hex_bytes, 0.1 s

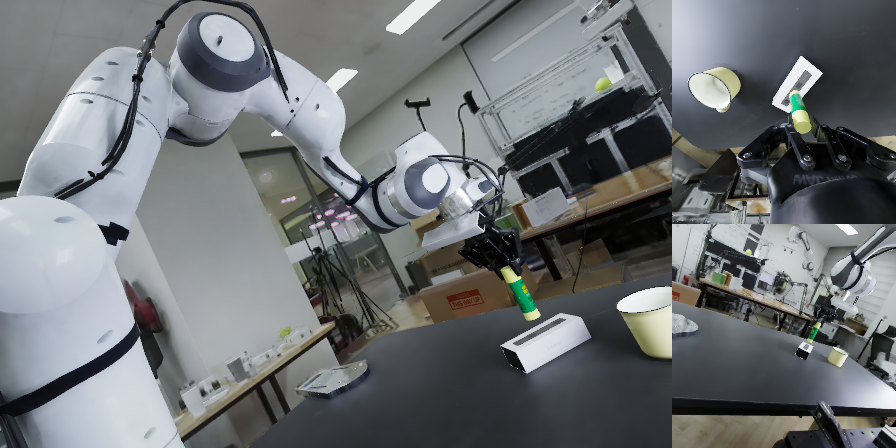R 307 200 802, 23 96 16, -59 0 81, 30. Camera 381, 3 -6 100, 90 44 0

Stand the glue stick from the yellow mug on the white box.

80F808832800800800FFF
